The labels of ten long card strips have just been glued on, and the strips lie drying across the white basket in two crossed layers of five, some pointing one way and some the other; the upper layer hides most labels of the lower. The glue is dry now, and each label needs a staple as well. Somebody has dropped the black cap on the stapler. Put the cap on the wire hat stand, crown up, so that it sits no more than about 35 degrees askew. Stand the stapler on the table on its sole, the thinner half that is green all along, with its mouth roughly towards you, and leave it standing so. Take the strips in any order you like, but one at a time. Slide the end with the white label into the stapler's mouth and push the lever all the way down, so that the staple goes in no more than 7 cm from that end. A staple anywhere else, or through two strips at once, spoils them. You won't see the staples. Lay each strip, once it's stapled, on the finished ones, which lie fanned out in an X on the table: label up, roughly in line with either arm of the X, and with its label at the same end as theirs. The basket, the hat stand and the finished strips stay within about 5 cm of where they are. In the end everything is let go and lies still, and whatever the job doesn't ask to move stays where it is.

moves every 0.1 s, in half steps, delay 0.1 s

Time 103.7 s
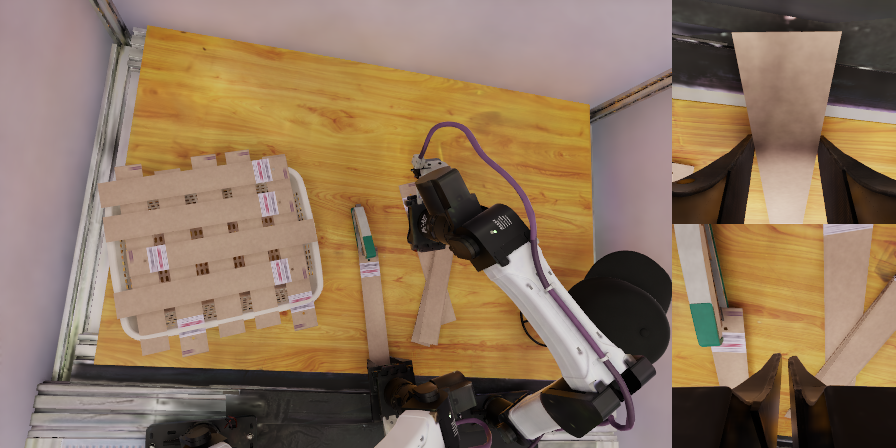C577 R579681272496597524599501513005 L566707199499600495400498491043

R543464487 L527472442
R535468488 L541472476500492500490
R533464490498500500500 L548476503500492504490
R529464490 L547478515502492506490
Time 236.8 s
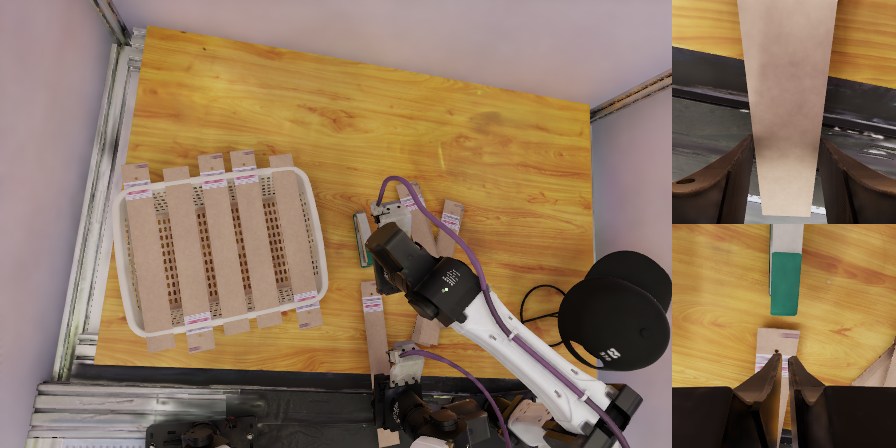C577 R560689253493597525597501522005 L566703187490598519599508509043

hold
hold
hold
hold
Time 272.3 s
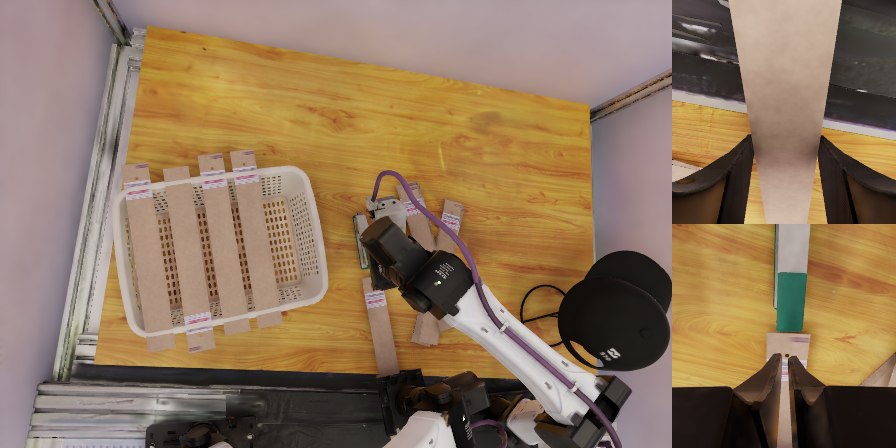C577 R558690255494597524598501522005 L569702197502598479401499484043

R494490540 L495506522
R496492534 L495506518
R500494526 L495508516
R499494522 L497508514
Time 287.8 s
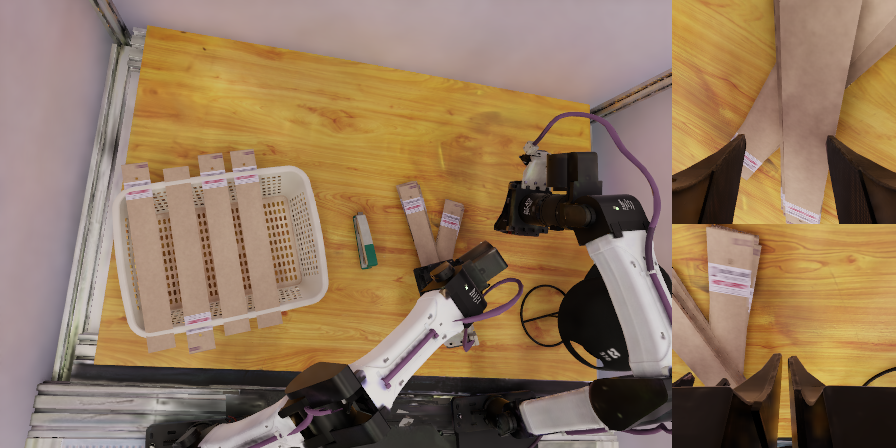C577 R624681278501598522600500495005 L598697252543590494412540477056

L498498496
L498500496
L496500496
L496502496
L496502496
L496500498
L496500498
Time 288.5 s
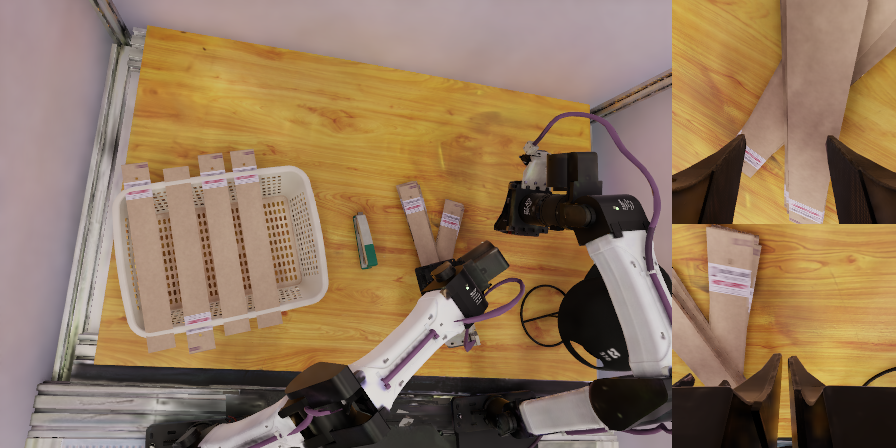C577 R624681278501598522600500495005 L598697252543590494412540477056

L496500500
hold
hold
L496476502500494500500
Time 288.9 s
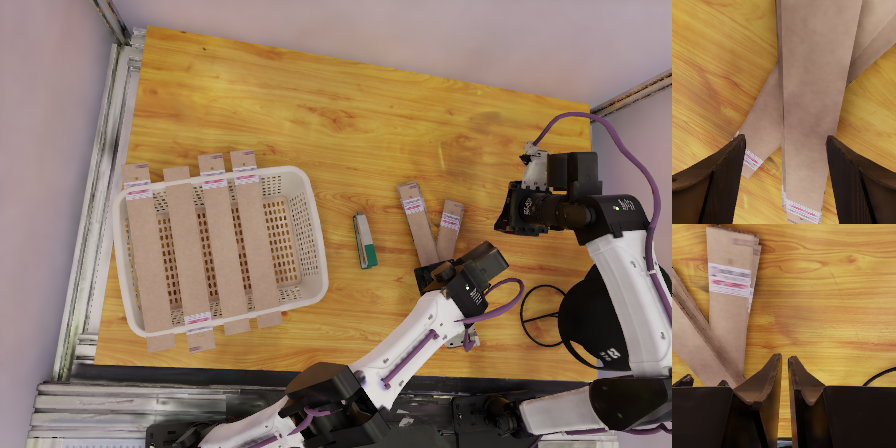C577 R624681278501598522600500495005 L598697252542590493411540476056

L492452502500490500500
L476446501496476500500
L460448500494460502500
L444456497492448504500
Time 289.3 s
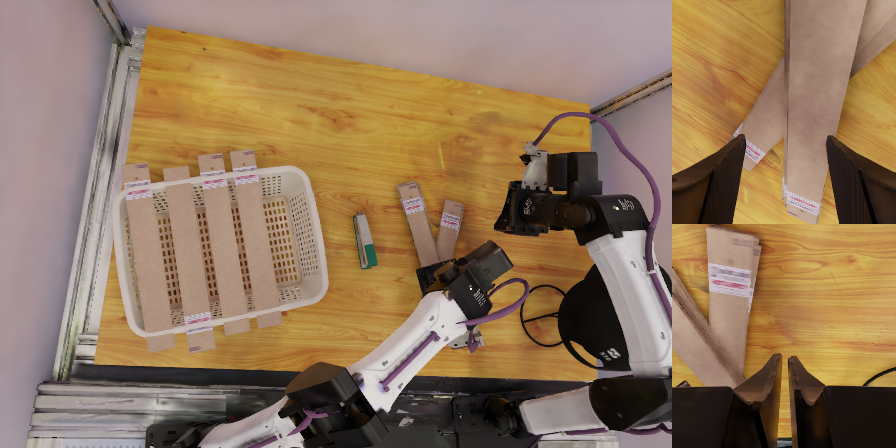C577 R624681278501597522600500495005 L597694252542591494412539472056

L436454498492442502500
L440450504494438498500
L444454507496438496500
L445458511496436496500
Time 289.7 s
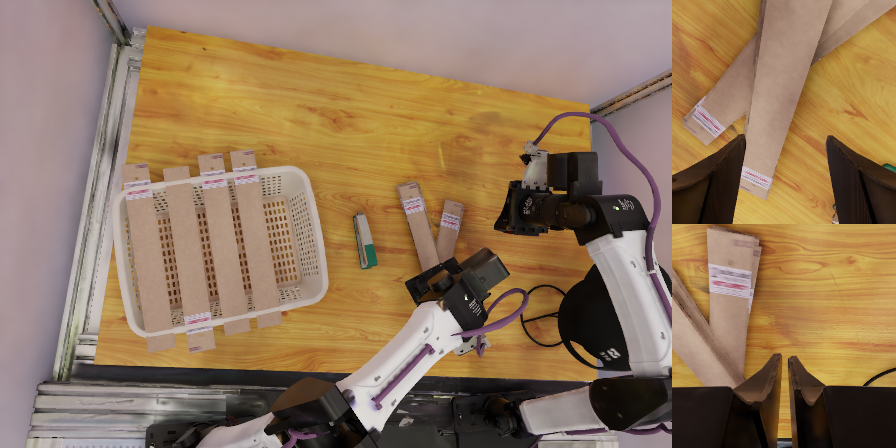C577 R624681278501597522600500495005 L588690249538592498419533451056

L443464513494434496500
L441466516494434496500
L439464514494434494500
L439464512496434494500
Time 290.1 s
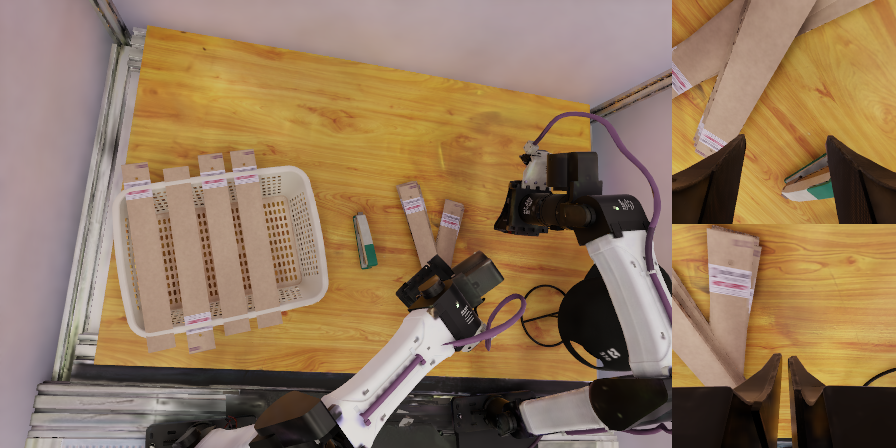C577 R624681278501597522600500495005 L579687249536593505437528427056

L438464510496434492500
L440464510496434492500
L440466508495434490500
L440466510495434490500
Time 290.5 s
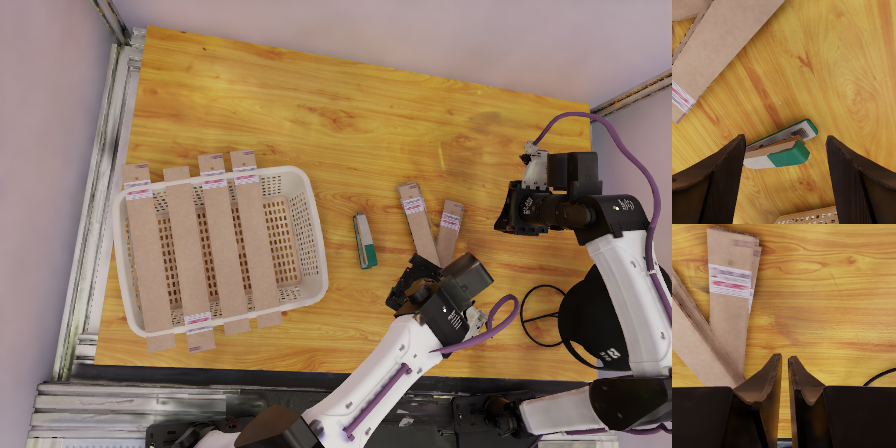C577 R624681278501597522600500495005 L571684249534594511460525412056

L440468508495434490500
L442468507497434488500
L440470508497434488500
L440472506497434488500
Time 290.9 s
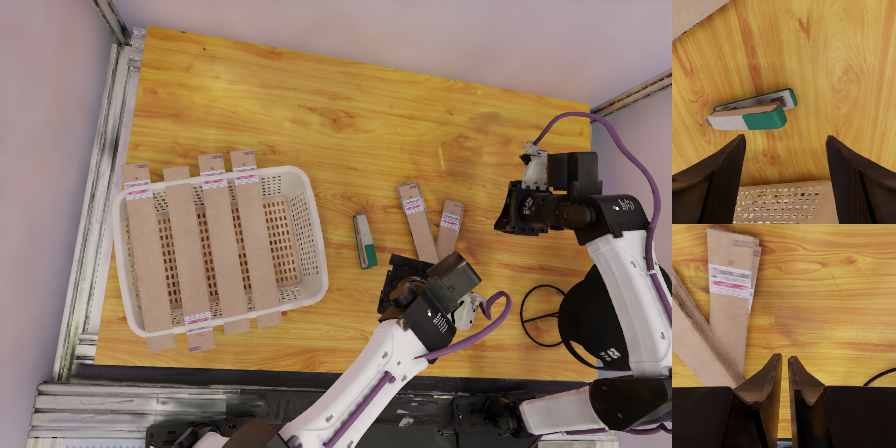C577 R624681278501597522600500495005 L563681248531594516483522404056

L440470510499434488500
L440472508499434488500
L440474508499434488500
L440476506501434486500
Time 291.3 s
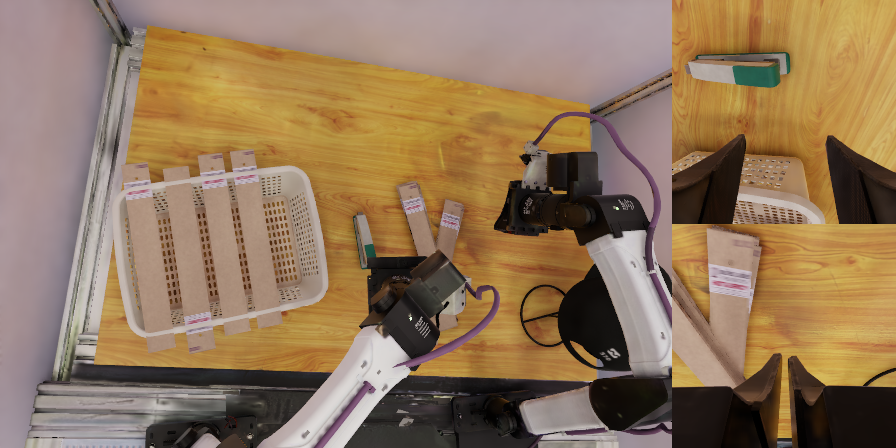C577 R624681278501597522600500495005 L555678248528593522512519403056

L440476506501434486500
L440478506501434486500
L442476507503434486500
L440480508503436486500
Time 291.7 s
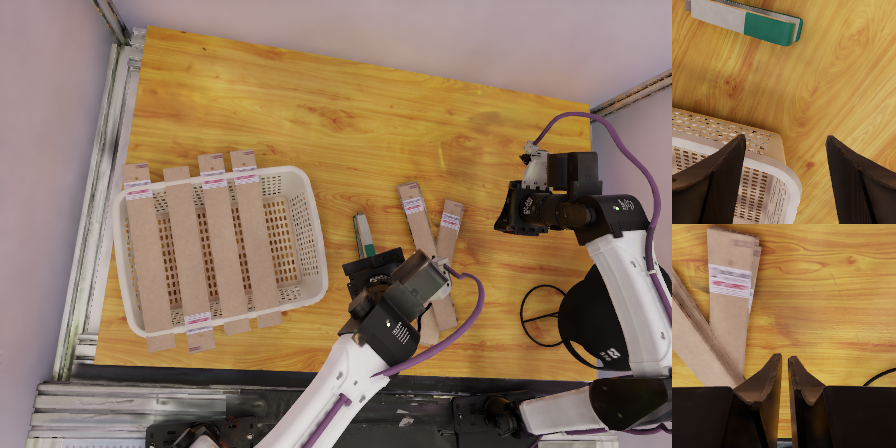C577 R624681278501597522600500495005 L546675248525593527539516409056

L438482506503436486500
L438484506505436486500
L440484508507434486500
L440486508507434488500
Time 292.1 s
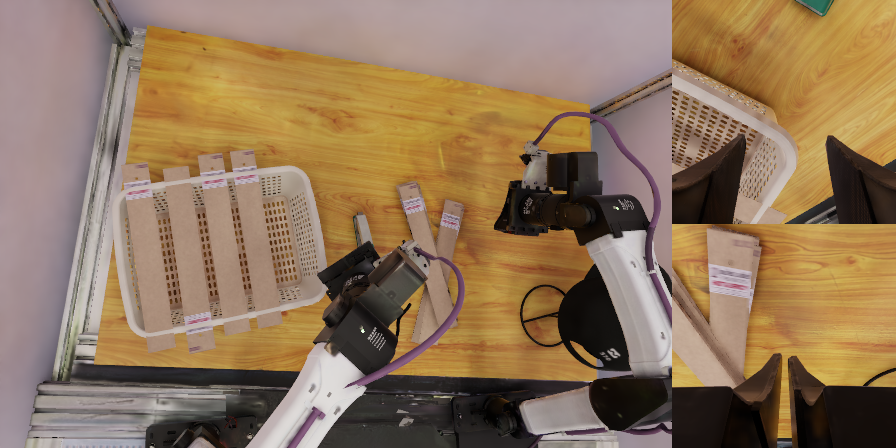C577 R624681278501597522600500495005 L536673247520592533566512426056

L440488510509434487500
L438490510509434487500
L434494508509434487500
L436494508511434487500
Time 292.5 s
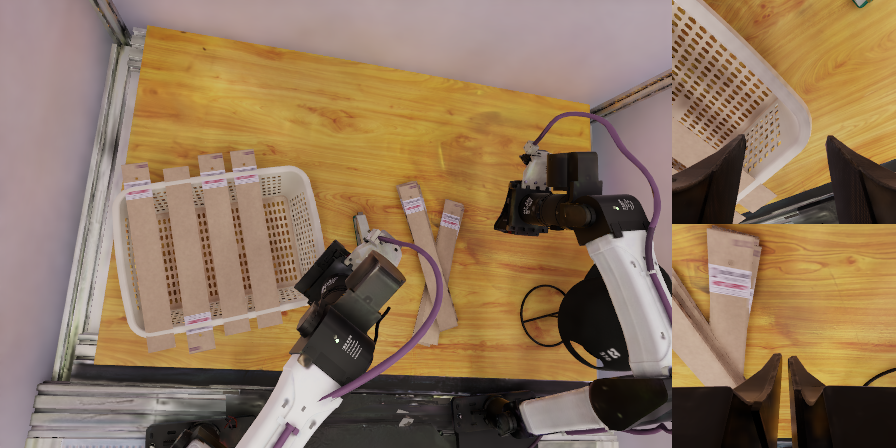C577 R624681278501597522600500495005 L529671247515591538582510444056

L436496508511436487500
L436498508513436489500
L434500510513436489500
L437500512515436491500
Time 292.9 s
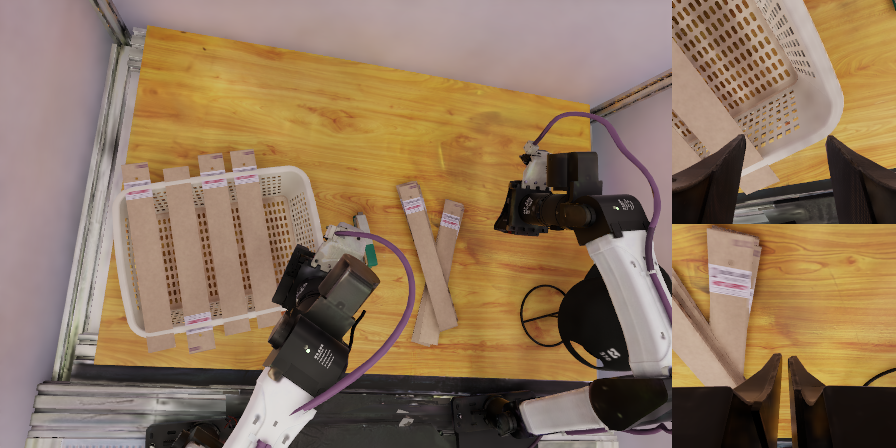C577 R624681278501597522600500495005 L520671246508590542595507469056

L441502512515440491500
L453502513516450493500
L457502511514456495500
L463502512514462497500
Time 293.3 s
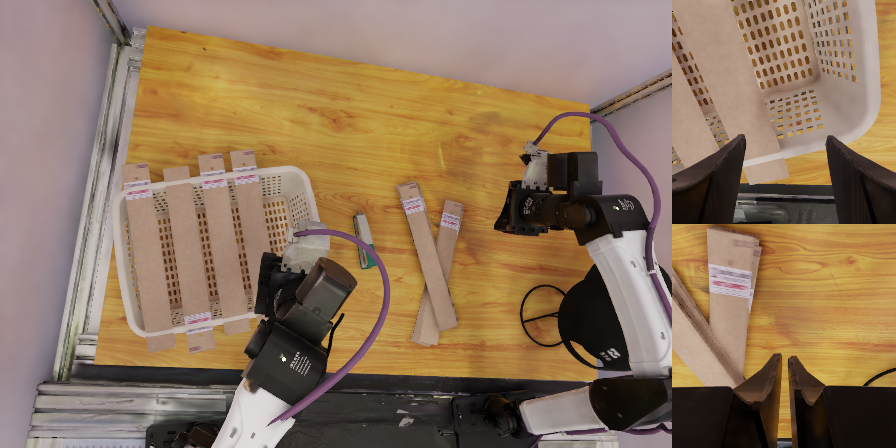C577 R624681278501597522600500495005 L513671246499589546600504495056

L465502512514466497500
L467502510514468497500
L471502510512474499500
L471500512512474499500
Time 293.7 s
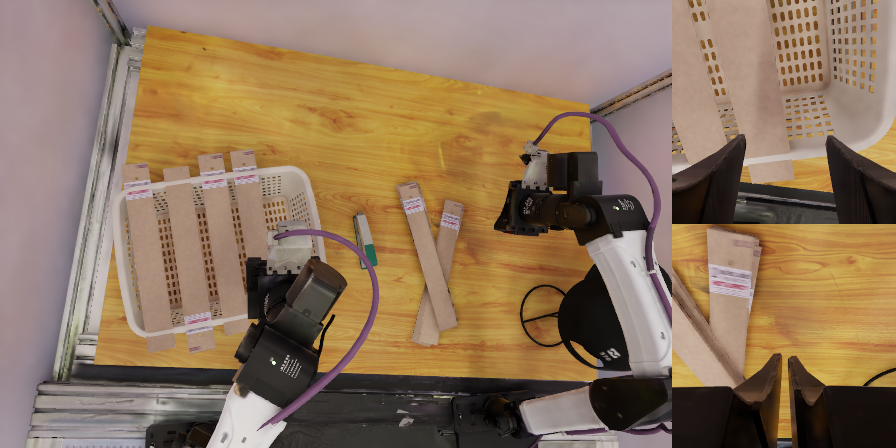C577 R624681278501597522600500495005 L510671246495588547600502505056

L471502512512474499500
L471504510512474499500
L474504508510480501500
L481500509510486501500
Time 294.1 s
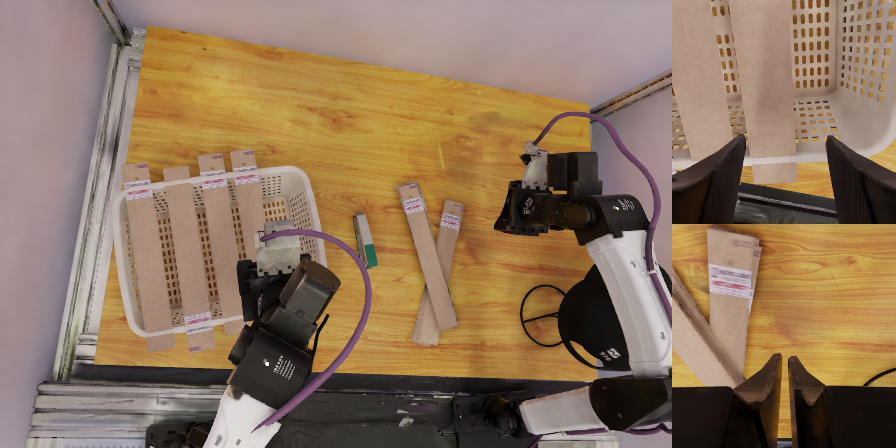C577 R624681278501597522600500495005 L507671246492588547599501514056

L485500509510488501500
L485502509510490501500
L485502509510490503500
L485502509508490504500
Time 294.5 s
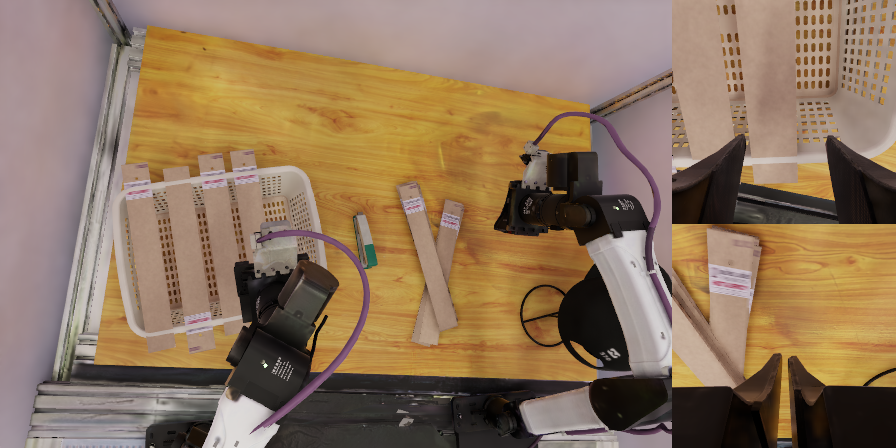C577 R624681278501597522600500495005 L507671246492587548599501516056

L489500511508492502500
L493498510506494502500
L496500506
hold
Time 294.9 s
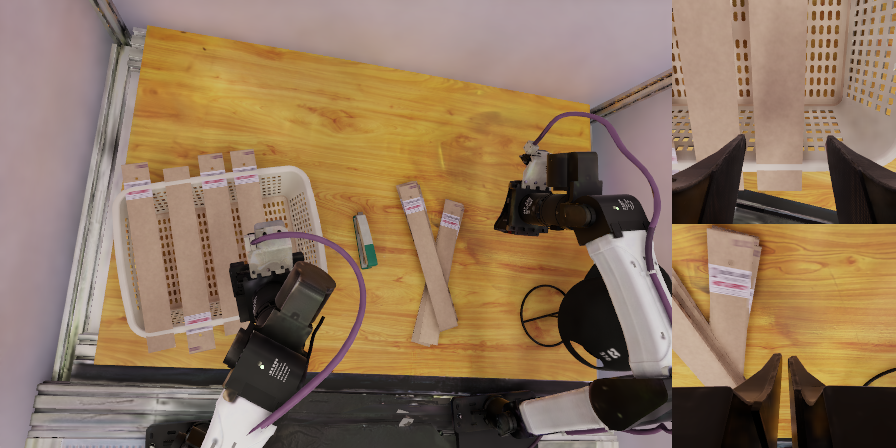C577 R624681278501597522600500495005 L505671247489585551598501520056

hold
hold
L502502496
L502502496
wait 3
L500516500
L498530502498504500500
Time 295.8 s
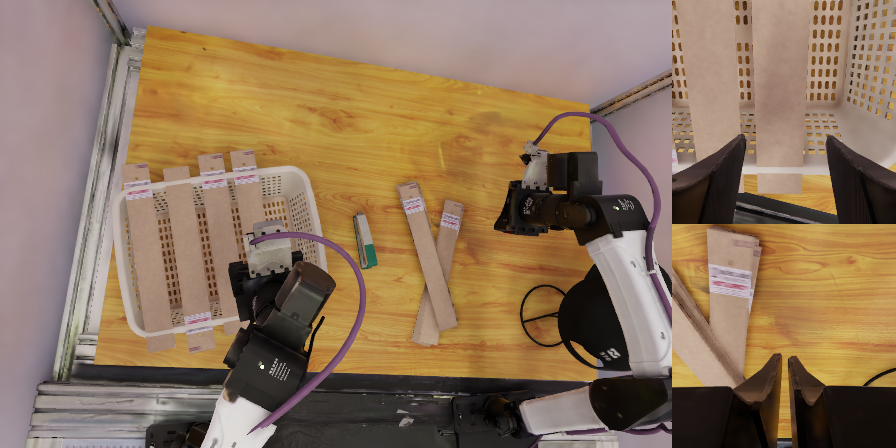C577 R624681278501597522600500495005 L505671247488585551598502520056

L498532504
L502530508
L505524512
L505524512
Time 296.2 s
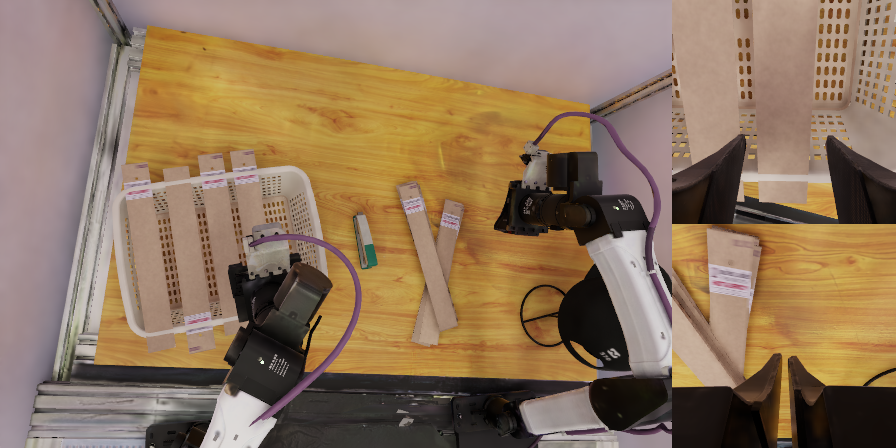C577 R624681278501597522600500495005 L504676247488586550598502520056

L503520510
L502518508
L502520504
L502524500
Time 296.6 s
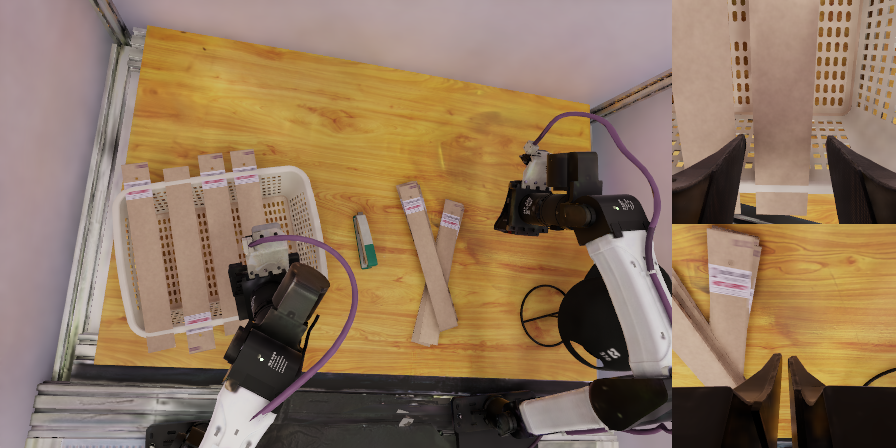C577 R624681278501597522600500495005 L504679247488585551598502520056

L502522498
L502514500
L504506504
L504500506
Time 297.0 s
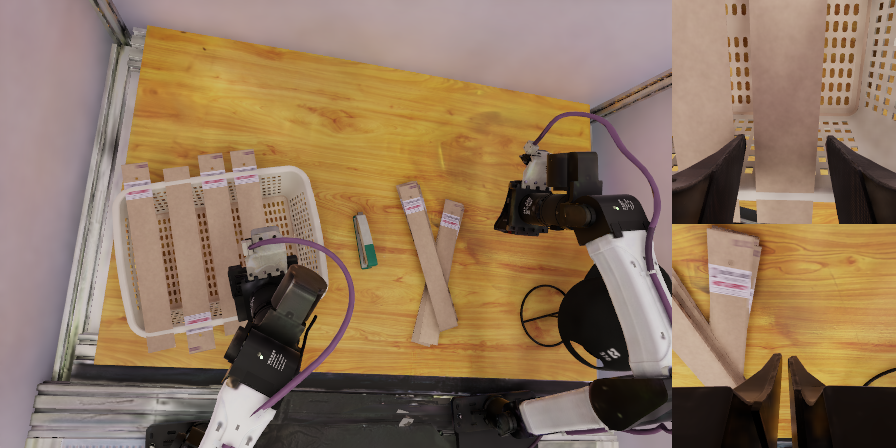C577 R624681278501597522600500495005 L504682246487586550598503520056

L504500506
L504500504
L504500504
L504500502
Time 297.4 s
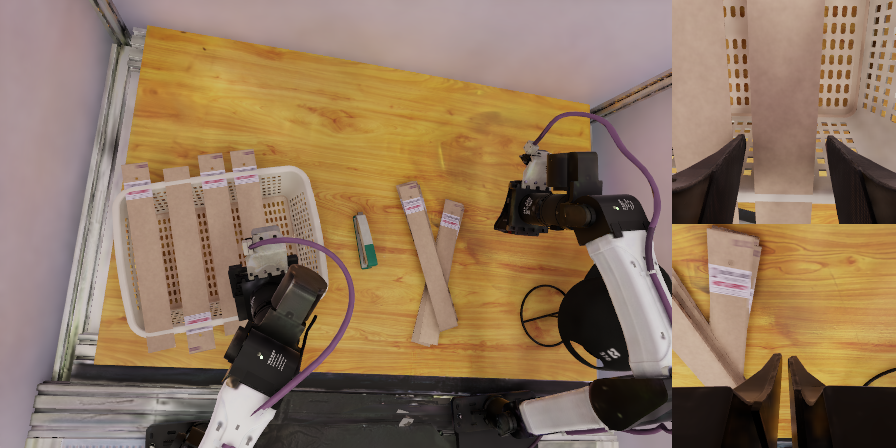C577 R624681278501597522600500495005 L504682247488585551598502520056

hold
hold
hold
hold
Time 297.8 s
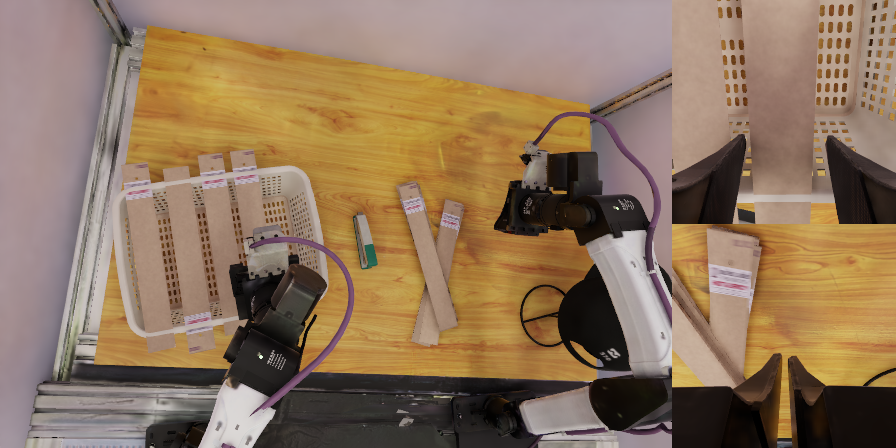C577 R624681278501597522600500495005 L504682247489586551598502518056

hold
L500500502500500500460
L500500502502500500460
L500500500500500500460
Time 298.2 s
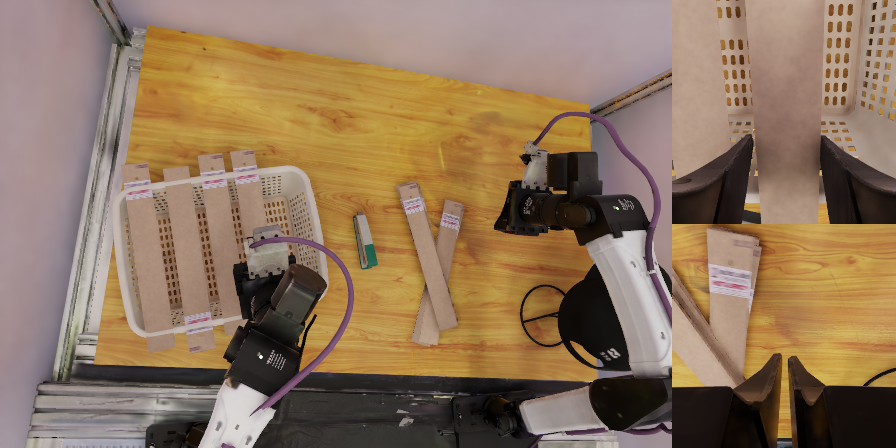C577 R624681278501597522600500495005 L504682247489586551598502518044

L500500500500500500460
L498500500500500500460
L498500500500500500460
L500478498
L500454498
L517438483
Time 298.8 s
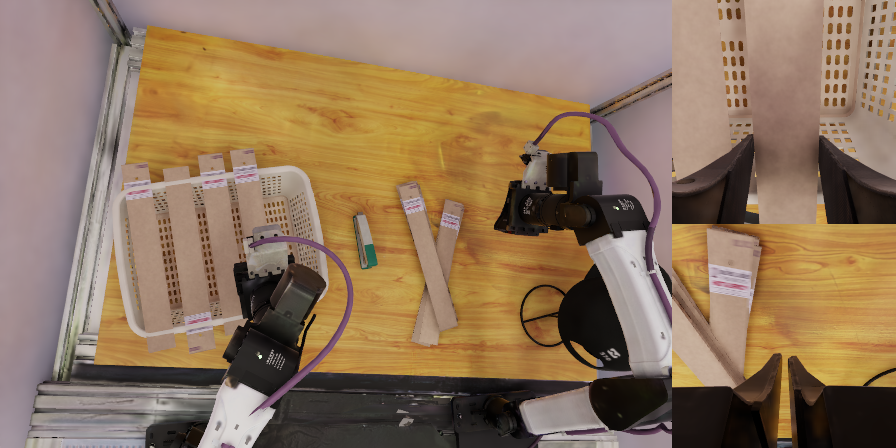C577 R624681278501597522600500495005 L504681247489586551598502518043

L536422472
L555436451
L562454434
L560468428500494502490
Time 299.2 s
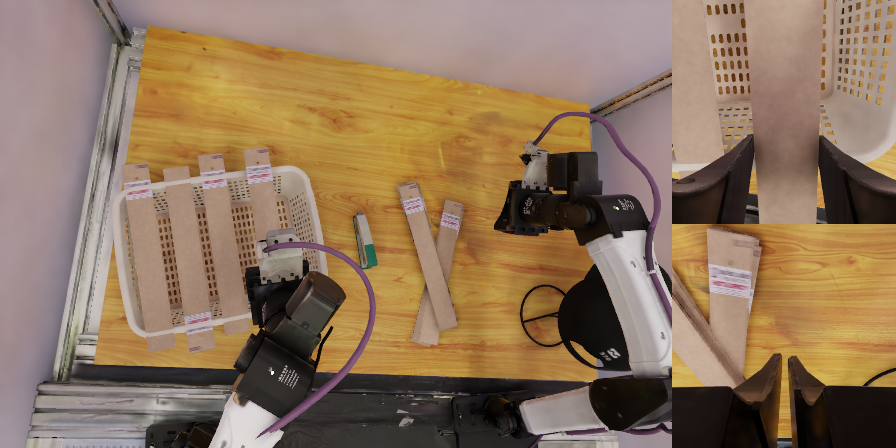C577 R624681278501597522600500495005 L511673243492585551599500515043

L533476450500488502490
L533476456502486502490
L537476456504486502490
L551478445504488504490
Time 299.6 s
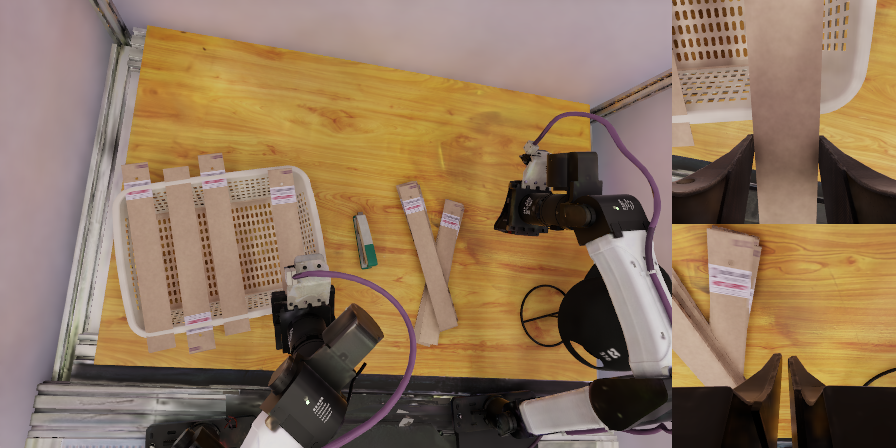C577 R624681278501597522600500495005 L520671234493586551599500515043

L541486455502492504490
L538492458500488506490
L538494458502488506490
L553492449502490508490
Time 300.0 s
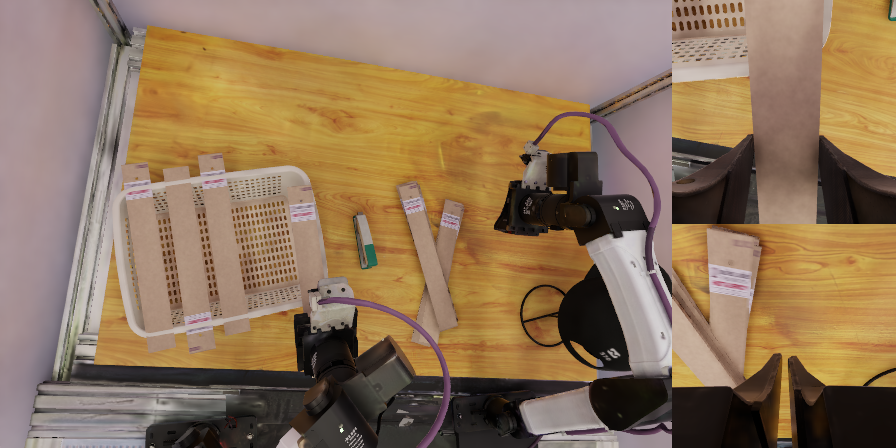C577 R624681278501597522600500495005 L528670226493586550599499514043

L544492459504492506490
R484500493 L538494462504490506490
R469502486502498500500 L536496460504488506490
R455504481502496500500 L551494451504490506490
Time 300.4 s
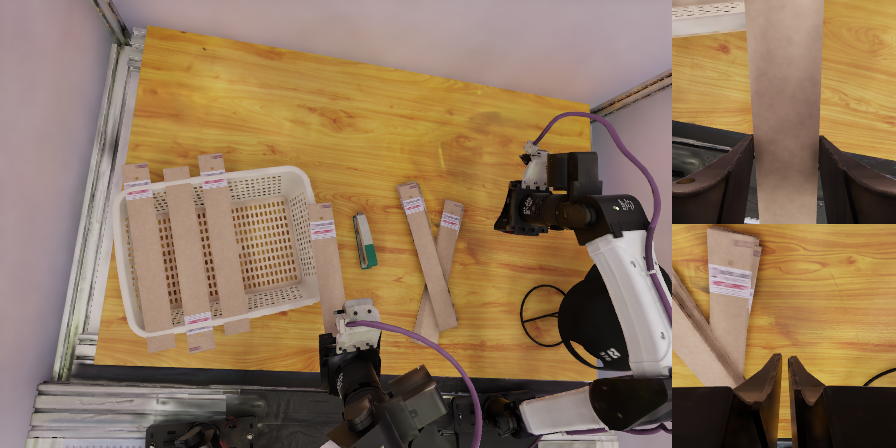C577 R623682278501597522600500495005 L537670219493586550599499514043

R459504480 L542494459504492506490
R443494477504494502500 L538500460504490508490
R432488476508494502500 L534504460504490508490
R418488469508494502500 L547504451506492508490
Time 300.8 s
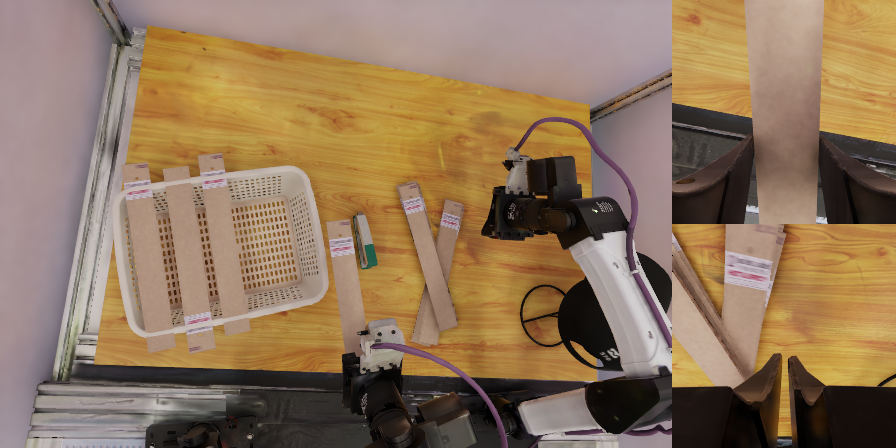C577 R616685275500598520600501499005 L546671211493587549599499515043

R434486474508494502500 L538504458506494508490
R436488476510496499500 L532512458506492508490
R436490474510498499500 L528518460506492506490
R426492468508496500500 L537524452506492506490
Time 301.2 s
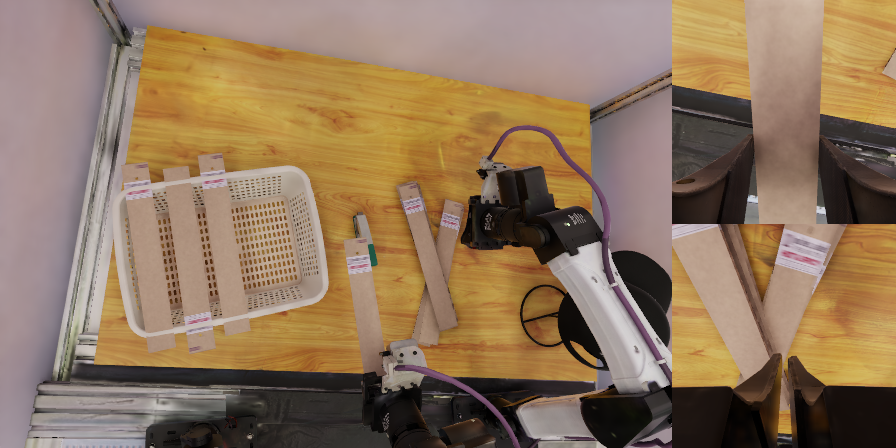C577 R605685271498598520600502505005 L554673204494587549599499514043

R436490474508496500500 L530520460506494506490
R434490474508496500500 L530526460504494506490
R438492474508498500500 L528530460504492506490
R428494468510498497500 L535538452504494506490
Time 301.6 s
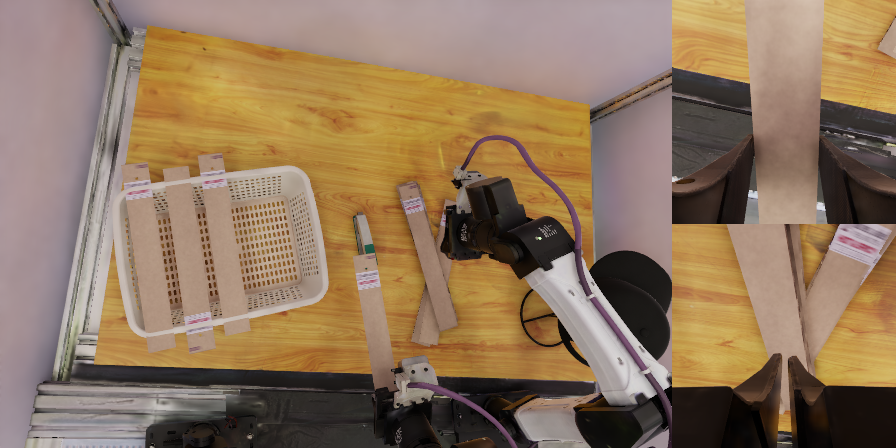C577 R593686266496598520600502510005 L561679197493587549599499515043

R440492473510498497500 L527534456504496506490
R436494472508496500500 L526538458502496506490
R438494474508498500500 L528540462502494502490
R430496472508498500500 L540548458500494500490
